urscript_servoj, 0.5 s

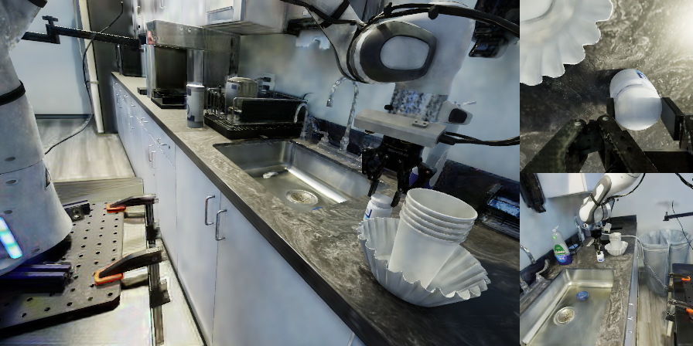R joints 6 38 -25 -95 19 129 -42, 658 -176 70, 0 0 -100, -26 97 1, 47. Camera 194 -481 300, 43 81 -40, 90 -42 11
servoj([0.1082, 0.6586, -0.4372, -1.6626, 0.3311, 2.2527, -0.7366])
rq_move(118)

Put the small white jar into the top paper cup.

servoj([0.1154, 0.5773, -0.4718, -1.6466, 0.2867, 2.1609, -0.7243])
rq_move(123)
